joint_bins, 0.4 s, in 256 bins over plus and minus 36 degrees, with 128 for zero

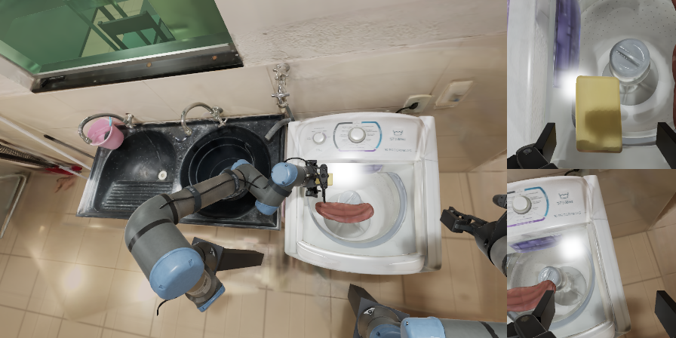R joints -72 -53 -111 -77 82 15, 369 -434 438, 50 2 -87, 0 -100 -2, 87. L joints -117 -110 -115 -23 83 49, 468 -48 85, 27 -27 -92, -95 -23 -21, 88. Camera 192 -156 1120, 23 35 -91, 30 -91 -28

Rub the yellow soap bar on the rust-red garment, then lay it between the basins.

128 128 128 128 128 128 254 130 128 127 129 125 131 255
